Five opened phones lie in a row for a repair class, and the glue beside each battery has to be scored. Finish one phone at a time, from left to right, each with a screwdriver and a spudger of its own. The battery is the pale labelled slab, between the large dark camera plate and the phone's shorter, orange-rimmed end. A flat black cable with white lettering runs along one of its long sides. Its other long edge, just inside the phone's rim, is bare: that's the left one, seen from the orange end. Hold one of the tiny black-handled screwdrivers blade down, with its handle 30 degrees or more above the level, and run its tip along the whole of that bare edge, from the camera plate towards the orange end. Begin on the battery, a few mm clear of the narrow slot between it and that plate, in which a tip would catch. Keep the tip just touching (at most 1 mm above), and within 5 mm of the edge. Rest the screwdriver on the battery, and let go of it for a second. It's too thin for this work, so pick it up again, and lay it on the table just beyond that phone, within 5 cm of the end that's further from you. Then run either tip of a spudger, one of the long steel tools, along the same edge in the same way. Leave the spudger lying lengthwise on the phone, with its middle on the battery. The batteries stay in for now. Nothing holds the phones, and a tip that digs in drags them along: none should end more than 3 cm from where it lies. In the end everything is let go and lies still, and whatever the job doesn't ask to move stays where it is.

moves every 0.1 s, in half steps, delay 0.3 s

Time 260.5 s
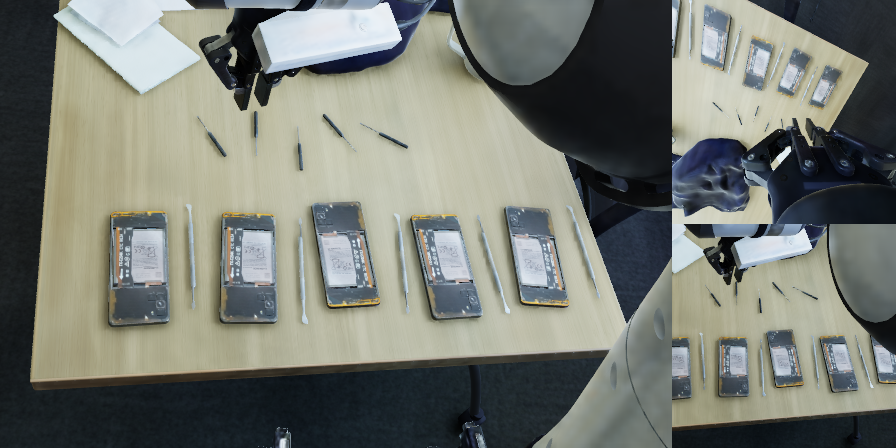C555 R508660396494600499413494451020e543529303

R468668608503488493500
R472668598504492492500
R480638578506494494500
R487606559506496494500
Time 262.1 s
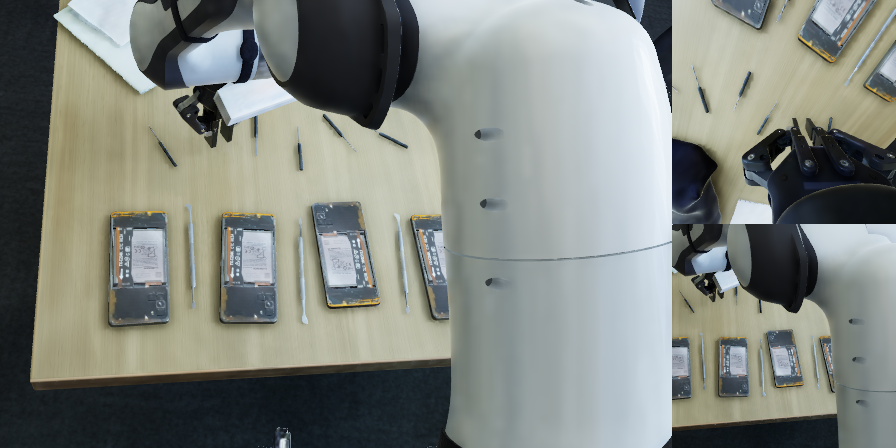C555 R500706420498600499418498442020e532566335

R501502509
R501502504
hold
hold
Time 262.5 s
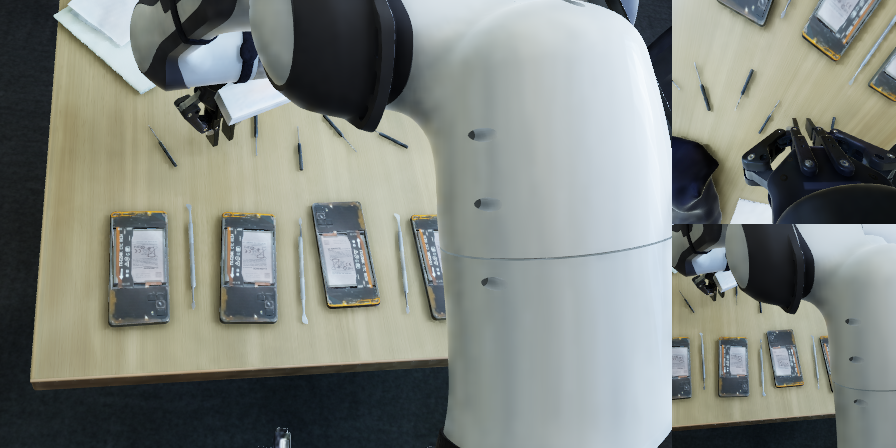C555 R501707421499600500419499441020e531567335

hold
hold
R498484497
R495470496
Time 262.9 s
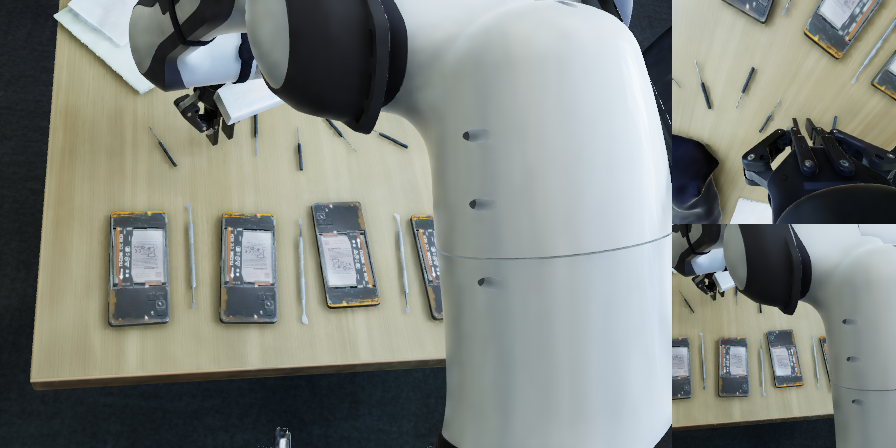C555 R501707422500600500419500441020e531567335

R467452483
R441436470
R430452460
R434474455
R451494456
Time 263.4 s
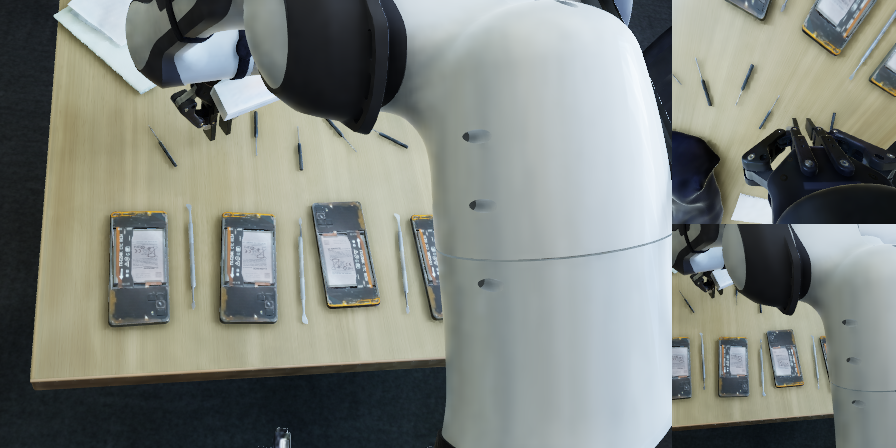C555 R498705422500600501419500442020e530567335

R469506461
R482508469
R490514478
R495516482
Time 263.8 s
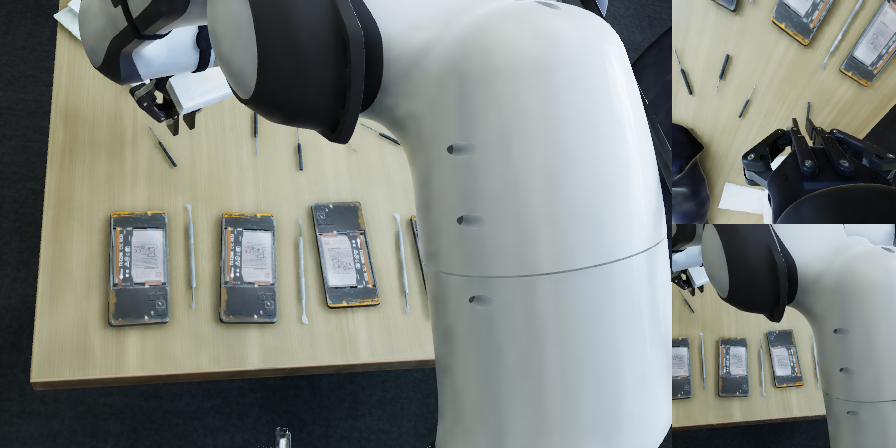C555 R487702419499600501419500442020e525565332

R497518485
R498520489
R497514492
R496510498
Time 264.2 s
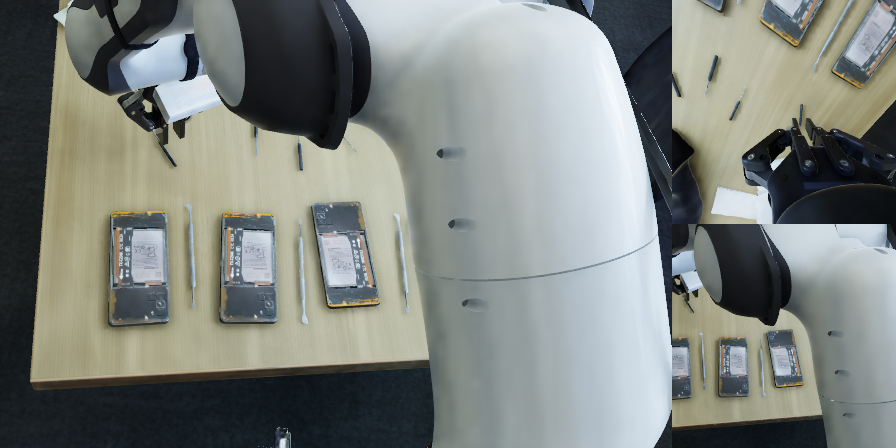C555 R484704416500600500419500442020e524565332

R496506501
R497504502
R497504502
R497504502
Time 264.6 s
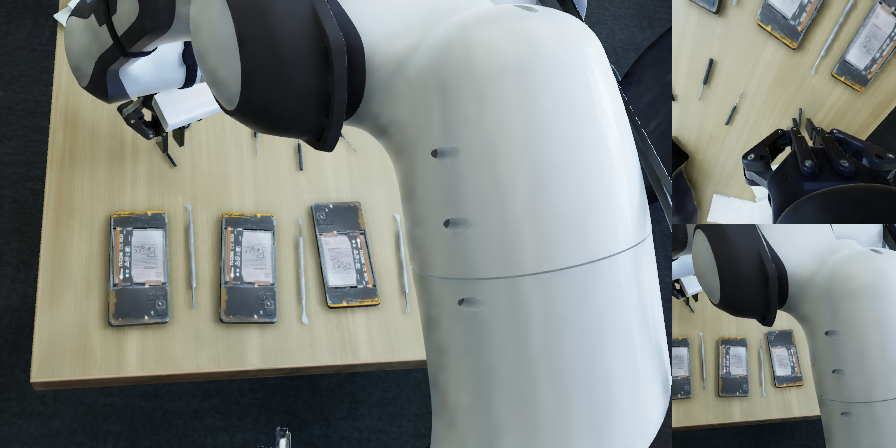C555 R485706415501600499419500442020e523566332

R497506502
R497506502
R497506502
R495506503
R495506503
R497504502
R497502502
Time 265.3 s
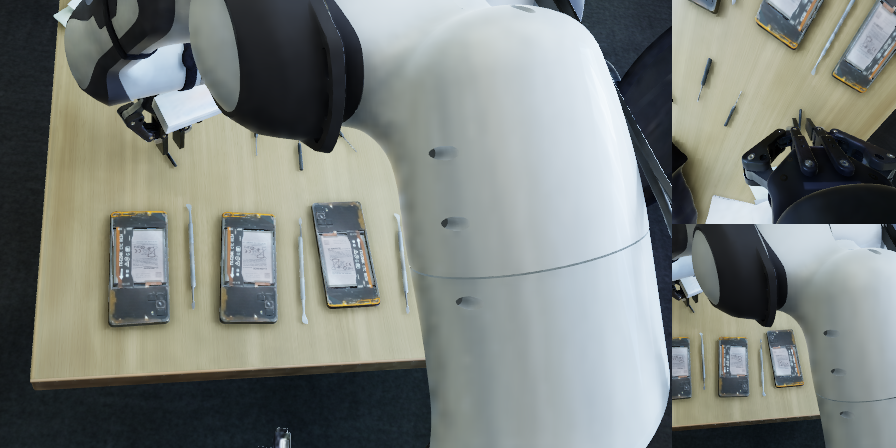C555 R485707415501600499419500442020e523567332

hold
hold
hold
hold
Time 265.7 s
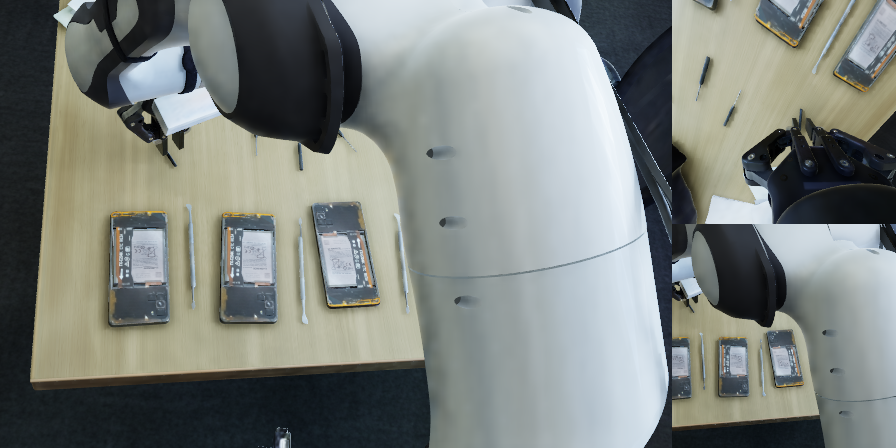C555 R484707415500600500419500442020e523567333

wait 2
R498506497
R498512497
R498514497
R498516497
R499518498
R497514499
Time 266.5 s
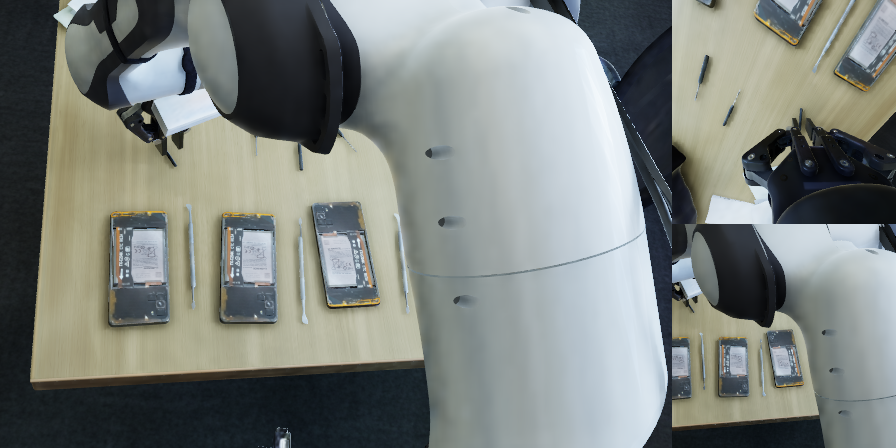C555 R484708415500600500419500442020e523568333

R497510499
R498506501
hold
R498502501
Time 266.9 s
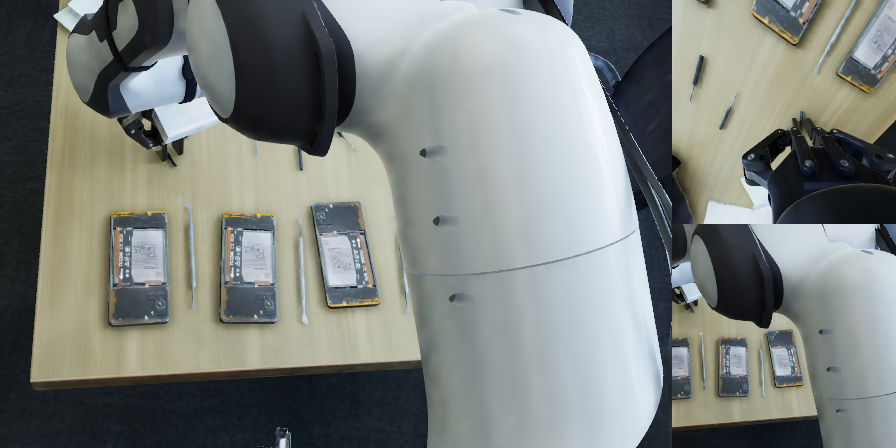C555 R484710414500600500419500442020e523569333

hold
R497502499
R497504499
R497504499
R498504501
R498504501
R498504501
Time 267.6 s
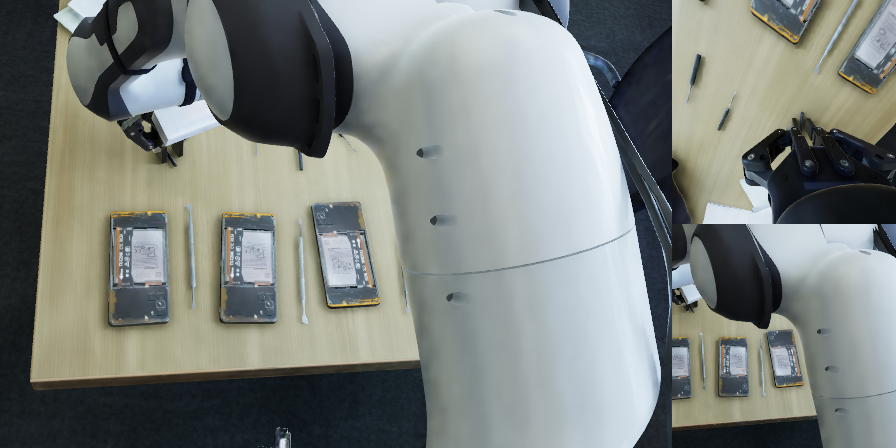C555 R484711414500600500419500442020e523570333

R498506501
R498506501
R500500500
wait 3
R500500500500500500480
R500500500500500500480
R500500500500500500483
R502500499500500500494
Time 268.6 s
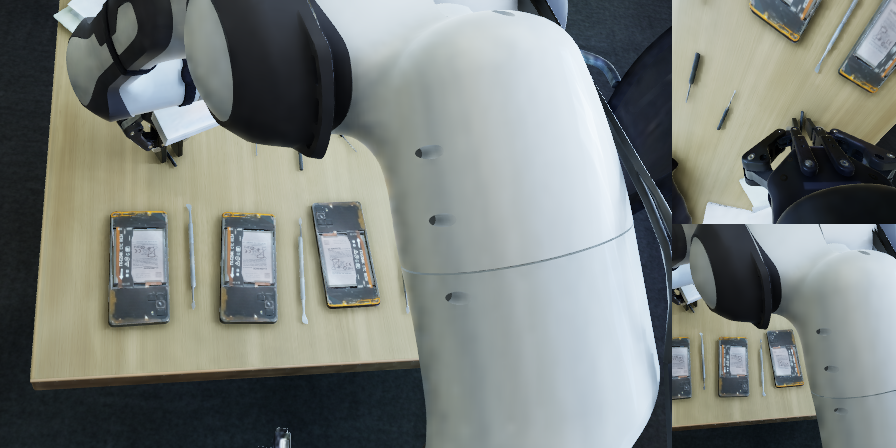C555 R484711415500600500419500442019e523570334

hold
hold
hold
hold
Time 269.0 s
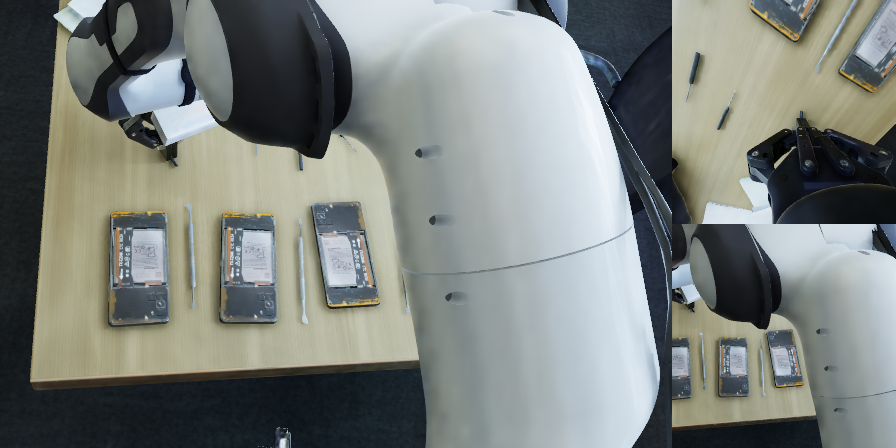C555 R484711415500600500419500442004e523570333

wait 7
R502486492
R503470483
R512448442490500492496
R520426400478500486496
R527414364463500474496
R531410345453500466496
R535416332448502462496
R538428330447502461496
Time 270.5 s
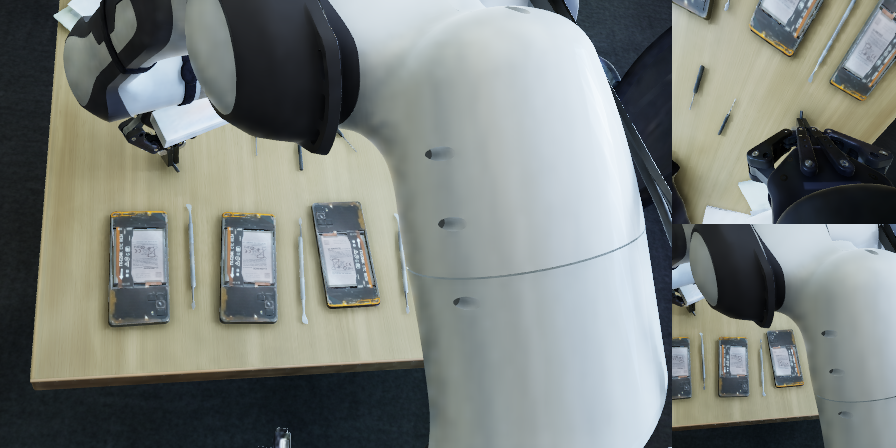C555 R485709409503600495419500442004e523566332

R543444330447502461496
R544456331447500461496
R542474332461500471496
R539490335472500480496
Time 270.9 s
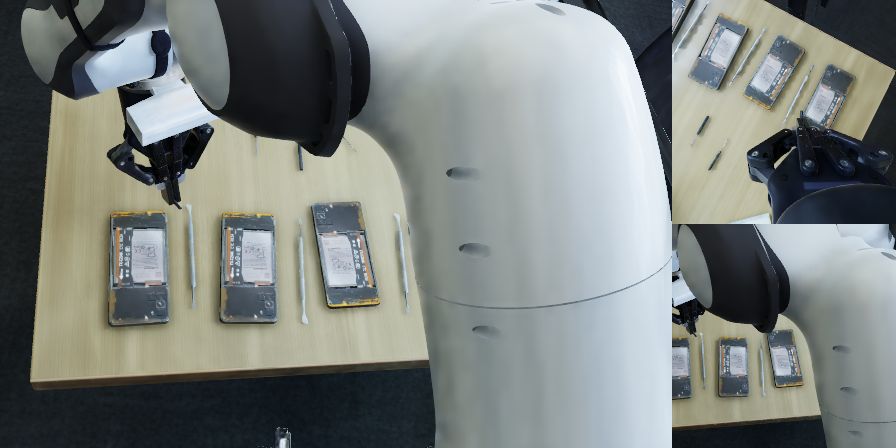C555 R489699385520593470418499442004e521559326

R529502367485500488496
R523502398491502494496
R511494445
R504486471
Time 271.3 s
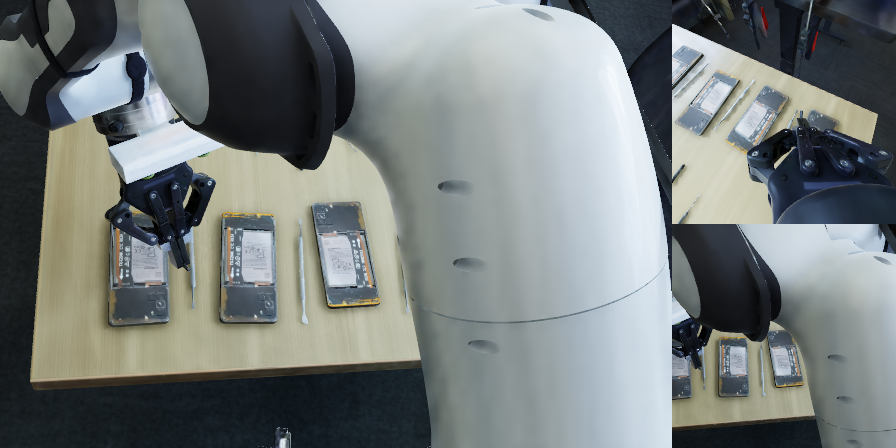C555 R495699363533582453418500442004e518558324

R500482486
R498482489
R496484491
R497484492
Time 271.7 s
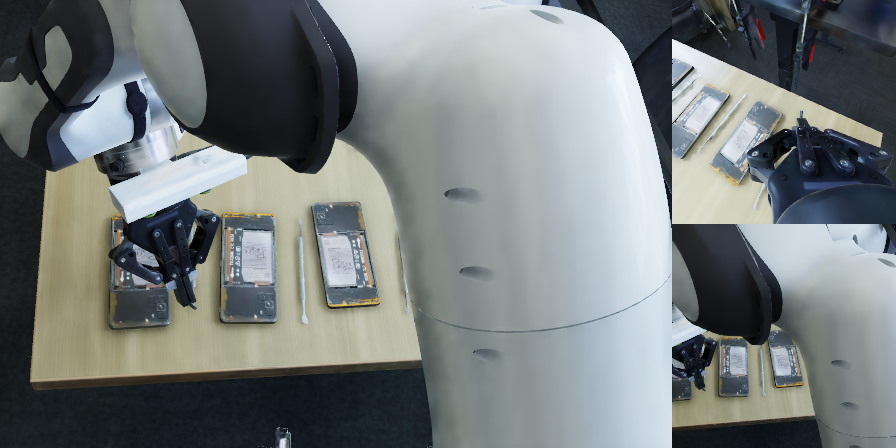C555 R497701354535580451419500442004e517556323

R496484493
R497486495
R495490496
R495494496
R497496495
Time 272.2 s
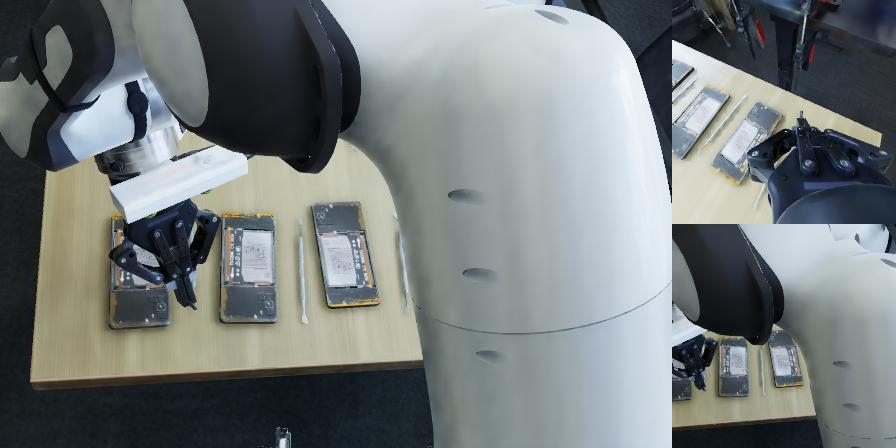C555 R497701354535580451418500442004e518556322

R496496498
R496498498
R496498498
R497498499
R497500502
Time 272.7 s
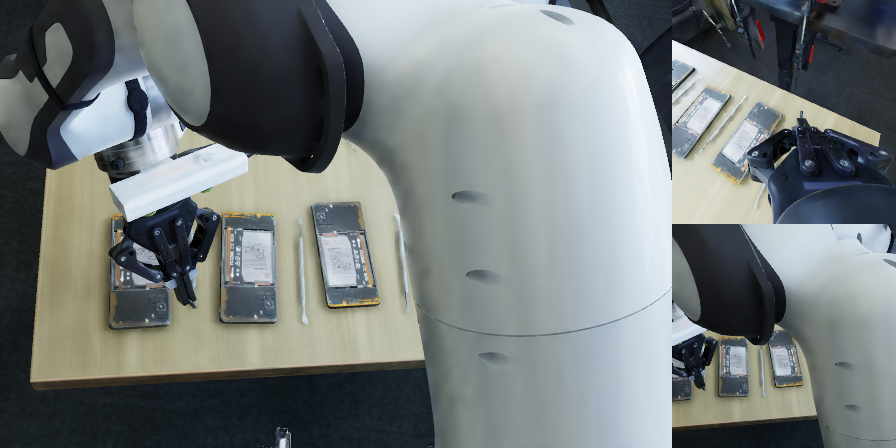C555 R497700354535580451418500442004e518555322

hold
R498500504
R499500506
R499502506
R497502507
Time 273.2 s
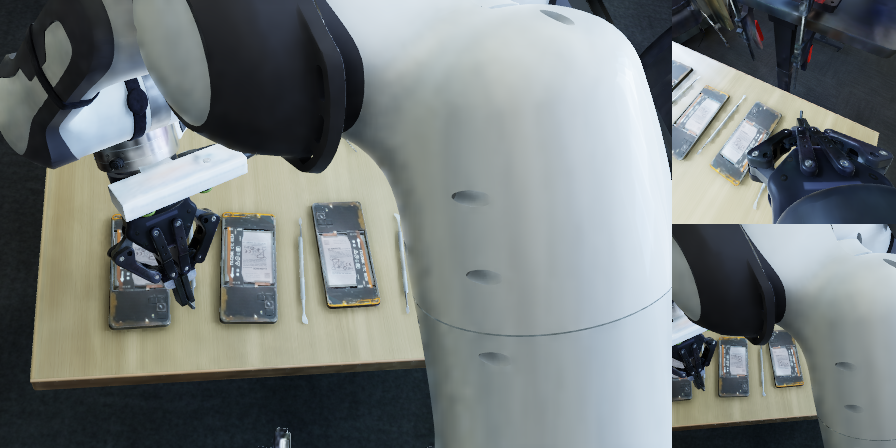C555 R497700354534580451418500443004e518555322

R497502507
R497502507
R497502507
R497502507
R499504506
R498504504
R498504501
R500504500
R500504500
hold
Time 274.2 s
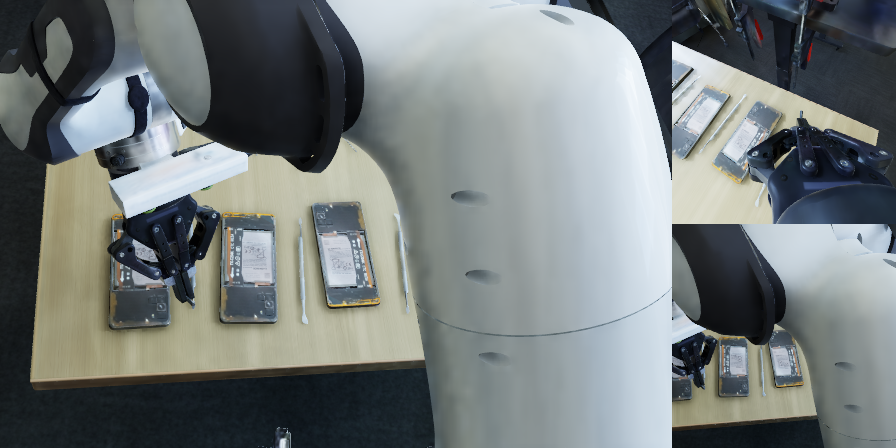C555 R496700355533580451417500444004e518555322

hold
hold
hold
R501496497
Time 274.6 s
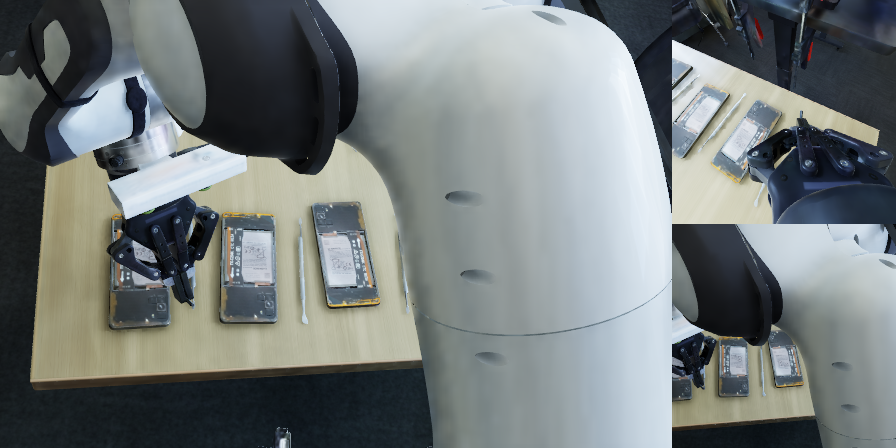C555 R496701355534580451418500443004e517556322

R501496497
R501496497
hold
hold
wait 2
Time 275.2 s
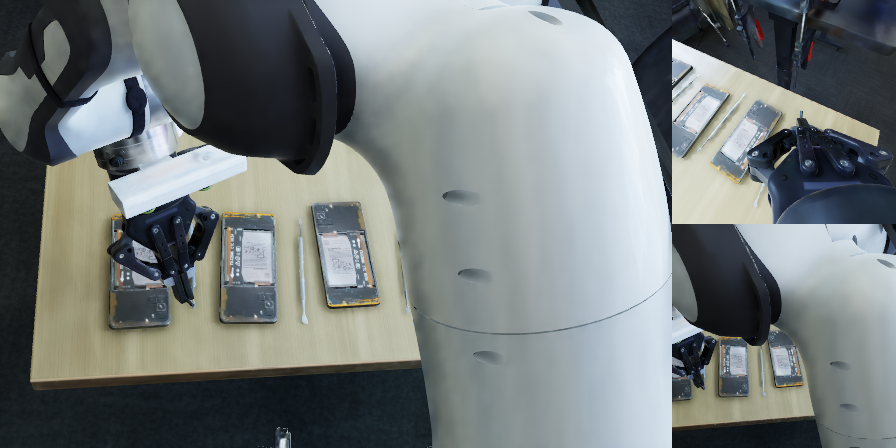C555 R496701355534580451418499443004e517556322

R500500500
hold
hold
R498500501
hold
hold
R497502499
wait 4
R498502501
R498504501
R498504501
R498504501
hold
hold
hold
R498500501
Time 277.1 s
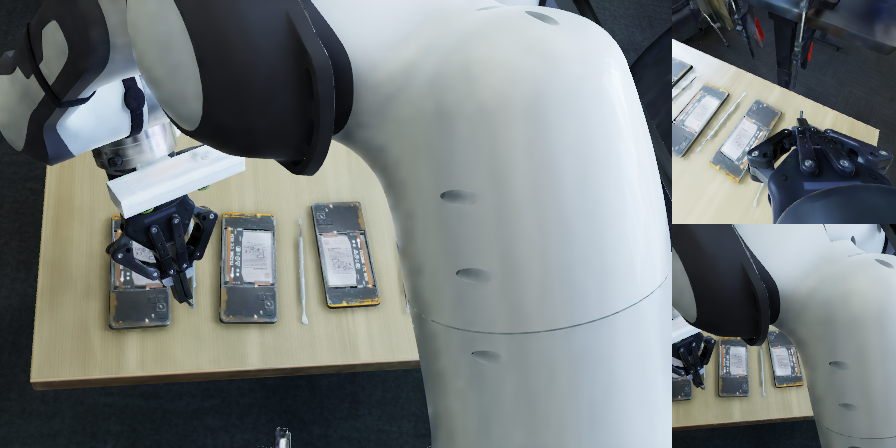C555 R496701355534580451418499443004e517556323

hold
hold
R500502500
hold
hold
R498502501
hold
R499502503
hold
hold
R500500500
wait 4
R499500503
hold
R501500504
R501500504
R501500504
R501500504
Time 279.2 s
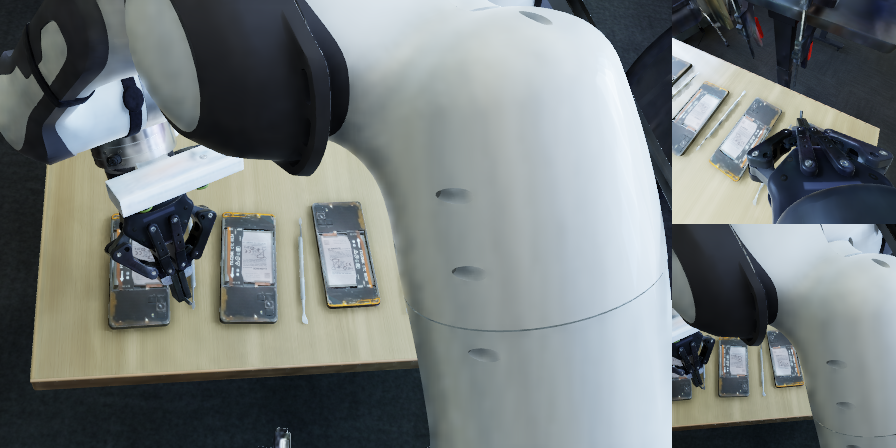C555 R495701356534580451418499443004e517557323

R502500506
R502500506
R502500506
R502500506
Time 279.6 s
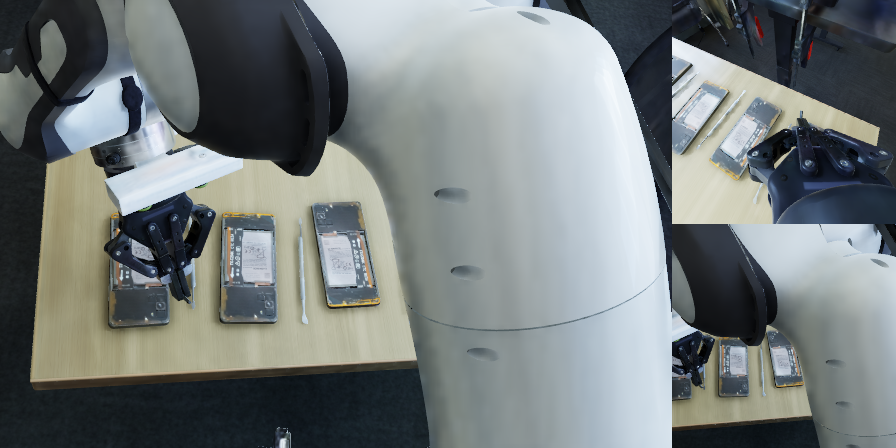C555 R495702356534580451418499443004e517557323

R502500506
R503500505
R503500505
R504500507
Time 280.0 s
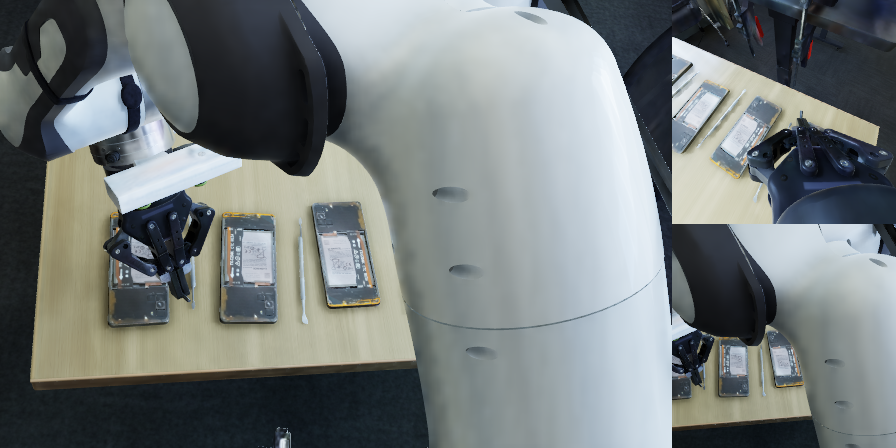C555 R495702357534580451418499443004e517558323

R504500507
R503500508
R503500505
R503500505
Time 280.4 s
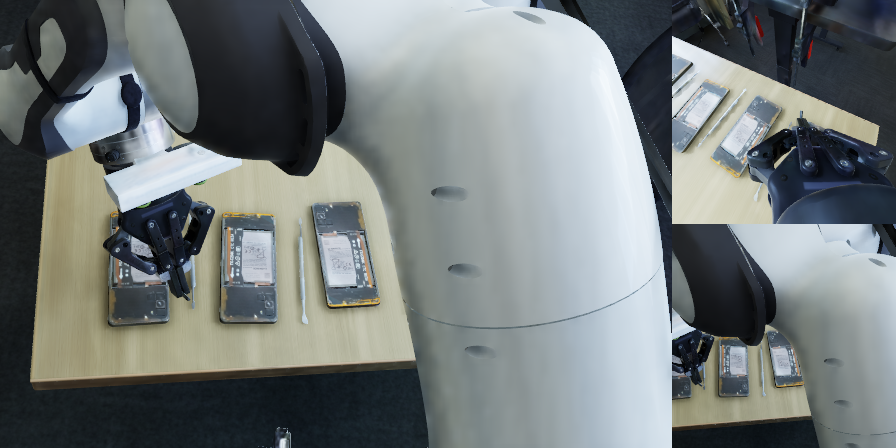C555 R495702357534580450418499443004e517558323

R503500505
R503500508
R503500508
R502500506
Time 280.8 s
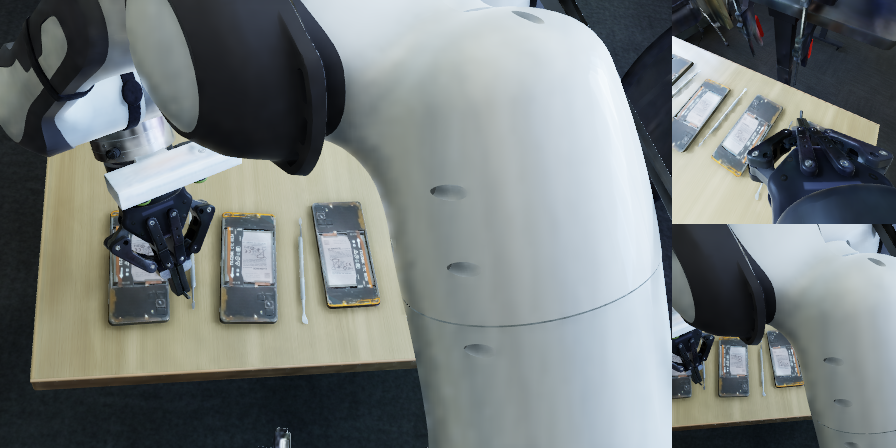C555 R495702358534580450418499443004e517558324

R502500506
R503500505
R503500505
R503500505
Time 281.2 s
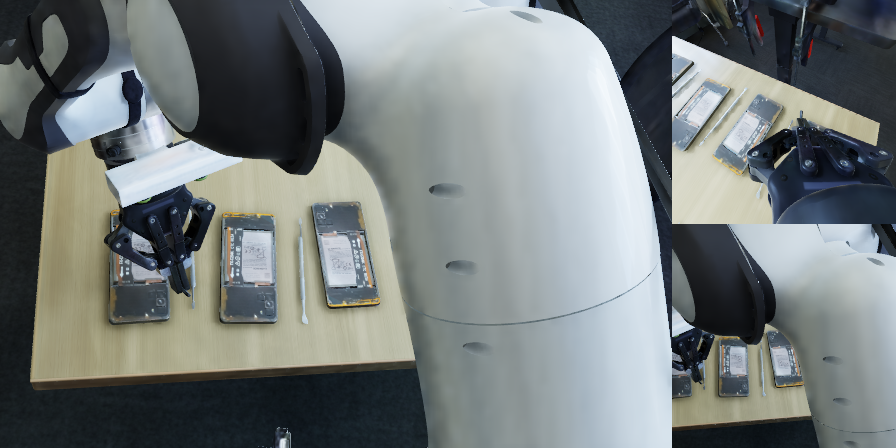C555 R495702358533580450417499444004e517559324

R502500506
R503500505
R503500505
R502500503
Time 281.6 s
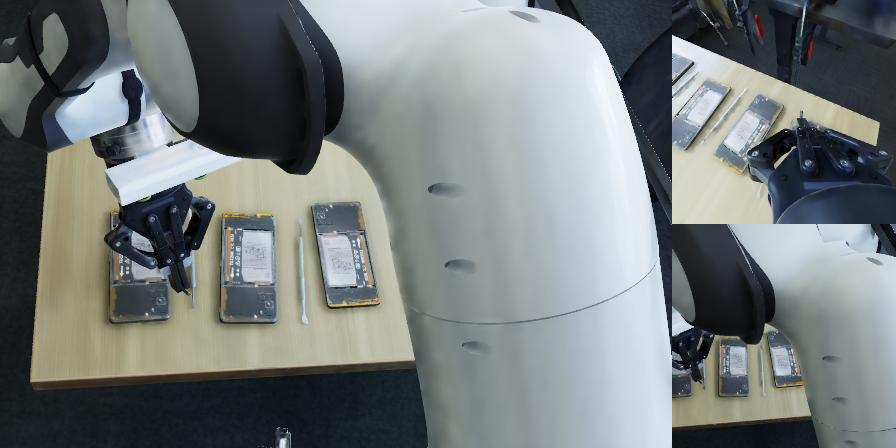C555 R495702359533580450417499444004e517559324

R504500502
R504500502
R504500502
R504500502
R504500502
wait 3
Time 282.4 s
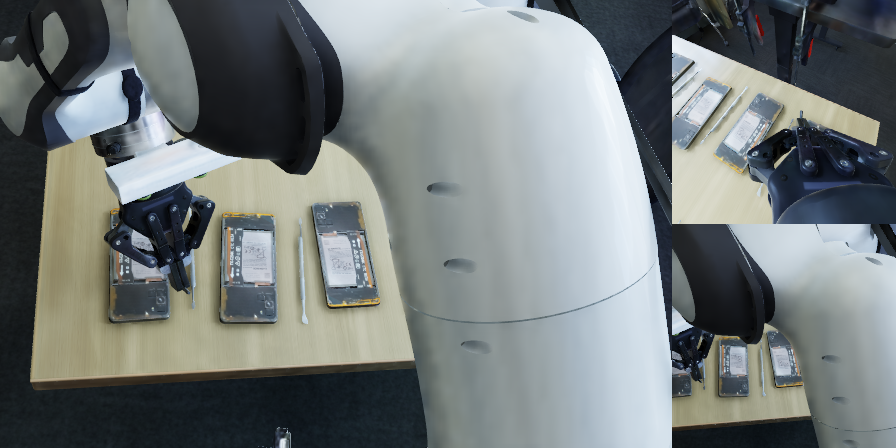C555 R495702359533580450417499444004e517559324

hold
hold
hold
hold
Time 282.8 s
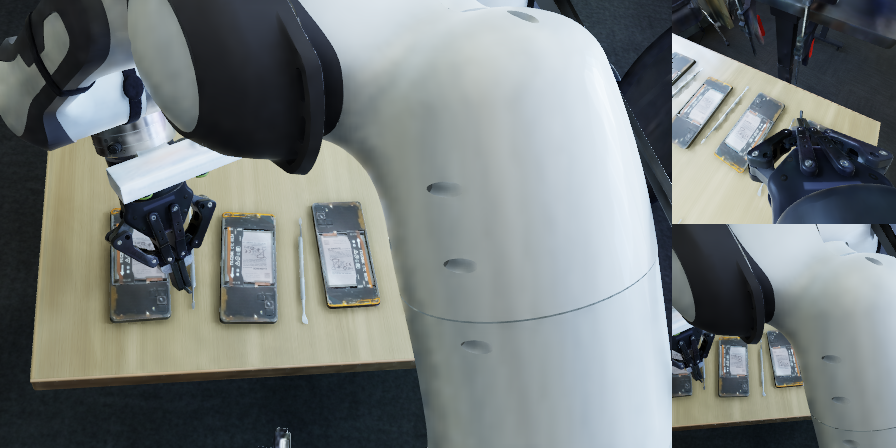C555 R495702360534580450418499443004e517559324

R498500501
hold
R499500503
R498500504
R499500506
R499500506
R498500504
R498500504
R498500504
R498500504
R498500504
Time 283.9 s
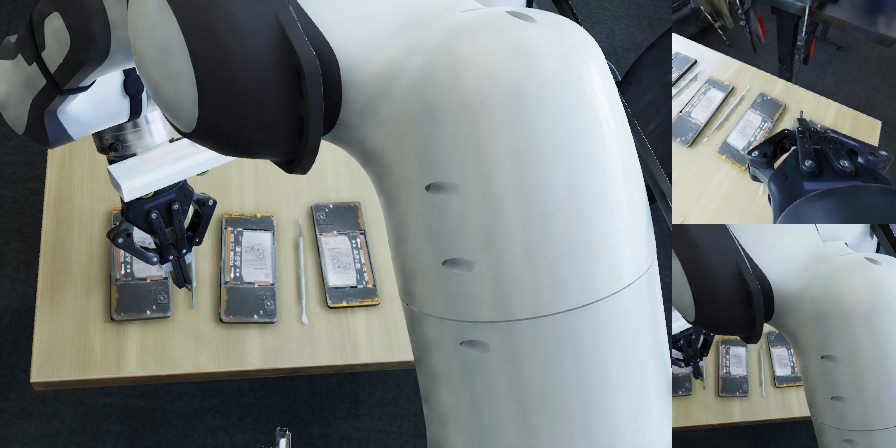C555 R495702360534580451418500443004e517559324

R498500504
R499500506
R499500506
R499500506
